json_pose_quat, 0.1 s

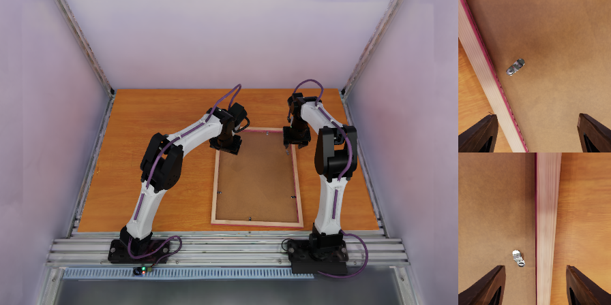R 407 -265 52, -4 -4 -100, -6 -100 4, 46. L 377 6 70, 14 -8 -99, -33 -94 3, 63. Camera -163 4 967, 51 -1 -86, 0 -100 1
{"right": {"position": [0.407, -0.265, 0.052], "rotation": [0.019, 0.999, -0.028, -0.018], "gripper": 0.046}, "left": {"position": [0.377, 0.006, 0.070], "rotation": [0.027, 0.983, -0.166, 0.074], "gripper": 0.063}}

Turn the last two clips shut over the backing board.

{"right": {"position": [0.403, -0.261, 0.058], "rotation": [0.005, 1.000, -0.019, -0.010], "gripper": 0.047}, "left": {"position": [0.403, 0.021, 0.059], "rotation": [0.022, 0.977, -0.202, 0.064], "gripper": 0.064}}
